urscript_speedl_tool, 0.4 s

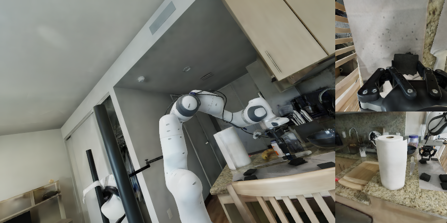R 572 298 761, -1 100 0, 61 1 79, 54. Camera 346, 9 -22 97, 93 38 0

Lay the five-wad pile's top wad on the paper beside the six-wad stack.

speedl(in_tool([0.094, -0.085, -0.002, 0.00, 0.00, -0.04]), a=5)
rq_move(133)
